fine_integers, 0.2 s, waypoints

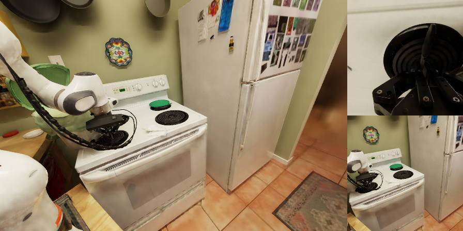R 344 226 35, 12 21 -97, -86 51 0, 10. Camera 86 -404 392, 72 54 -42, 56 -82 -9
34379,22609,3478,-14542,25380,1821,966

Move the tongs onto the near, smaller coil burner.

34367,22687,3457,-14527,25374,1849,3373
